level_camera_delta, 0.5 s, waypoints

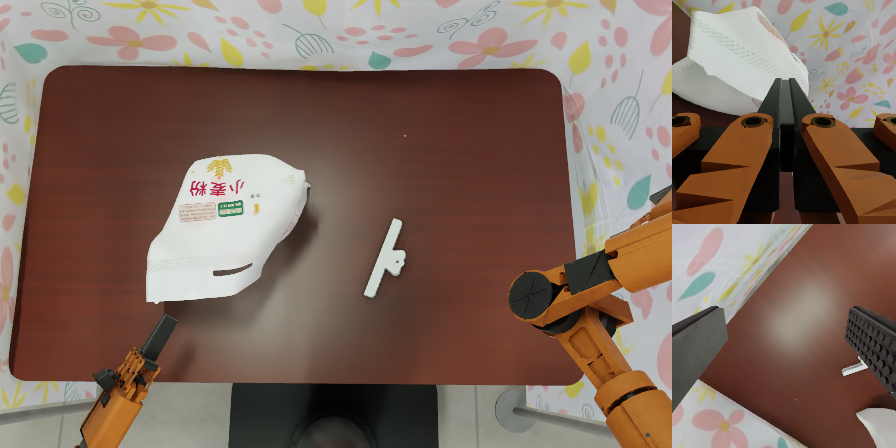R 405 768 192, -1 100 2, -73 1 -69, 72. L -259 906 64, 49 -5 87, 51 -79 -33, 0. Camera 1048, 0 97 24, 100 0 0

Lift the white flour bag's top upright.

R500500500 L504563501512491510500
